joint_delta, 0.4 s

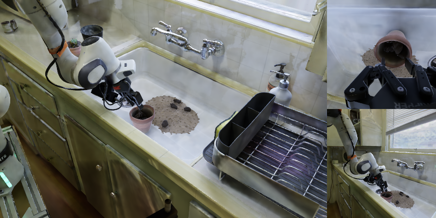R joints 43 21 -36 -147 -4 187 2, 541 32 143, 40 -12 -91, -18 96 -21, 47. Camera 91 -843 918, 43 64 -63, 83 -56 0

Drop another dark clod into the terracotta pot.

R322519646577471479488499
